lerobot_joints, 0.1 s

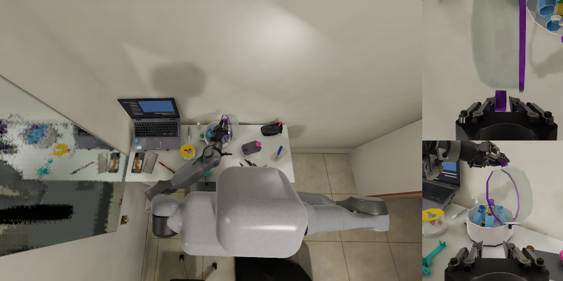R joints -48 7 -56 132 39 19 35, 312 -132 192, 75 50 -42, 56 -83 0, 38. L joints 43 -65 22 -111 124 -3 45, 553 -17 293, 92 -30 -25, 16 88 -46, 26. Camera 29 41 1296, 36 2 -93, 2 -100 -2
{"right_j1.pos": -48.3, "right_j2.pos": 7.3, "right_j3.pos": -56.4, "right_j4.pos": 132.1, "right_j5.pos": 39.1, "right_j6.pos": 19.0, "right_j7.pos": 35.0, "right_grip.pos": 42, "left_j1.pos": 43.4, "left_j2.pos": -65.0, "left_j3.pos": 21.8, "left_j4.pos": -111.0, "left_j5.pos": 123.8, "left_j6.pos": -3.5, "left_j7.pos": 45.2, "left_grip.pos": 29}

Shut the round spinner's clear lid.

{"right_j1.pos": -48.3, "right_j2.pos": 7.3, "right_j3.pos": -56.4, "right_j4.pos": 132.1, "right_j5.pos": 39.1, "right_j6.pos": 19.0, "right_j7.pos": 35.0, "right_grip.pos": 42, "left_j1.pos": 48.1, "left_j2.pos": -62.3, "left_j3.pos": 16.8, "left_j4.pos": -111.2, "left_j5.pos": 117.9, "left_j6.pos": 3.4, "left_j7.pos": 40.6, "left_grip.pos": 28}
